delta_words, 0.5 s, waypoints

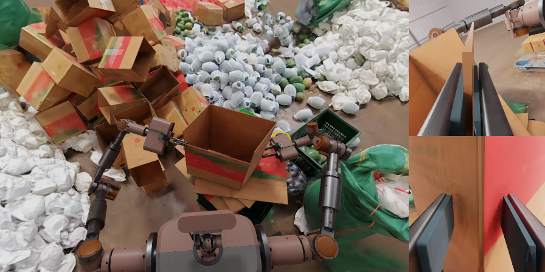R 296 1061 617, -96 4 -28, -28 0 96, 29. L -89 820 523, 94 0 -34, -30 47 -83, 3. Camera 1940, -1 83 57, 100 1 0

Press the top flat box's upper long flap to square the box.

R down 4 ccw 2 open 1 L right 17 down 4 near 2 cw 1 close 3
